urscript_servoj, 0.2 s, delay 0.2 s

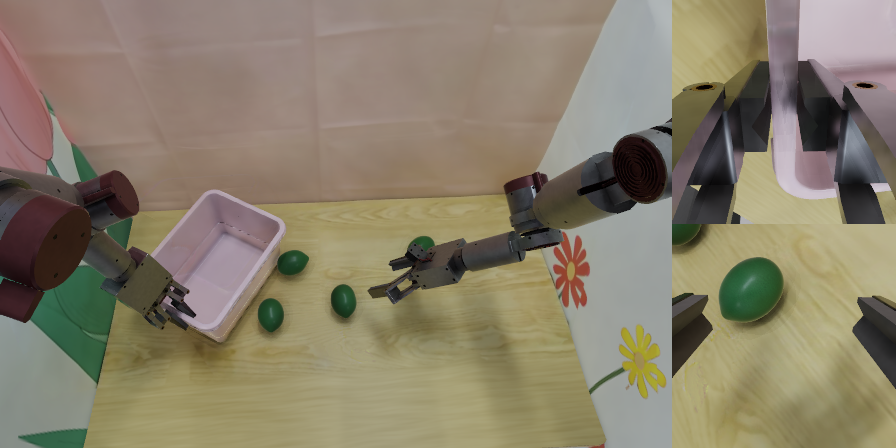R joints 6 85 90 73 -83 -36 57, 450 -102 107, 27 60 -76, 75 -62 -23, 76. L joints 164 -99 94 73 -42 35 -43, 405 293 120, -3 -22 -98, 82 -57 11, 12. Camera 13 43 993, 55 -6 -83, -11 -99 0
servoj([0.1032, 1.4811, 1.5646, 1.2693, -1.4500, -0.6353, 0.9926]) # right
rq_move(20) # right
servoj([2.8542, -1.7299, 1.6396, 1.2703, -0.7317, 0.6176, -0.7538]) # left
rq_move(218) # left

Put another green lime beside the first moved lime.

servoj([0.2177, 1.7983, 1.6382, 1.3590, -0.8838, -0.2505, 1.0025]) # right
rq_move(0) # right
rq_move(255) # left
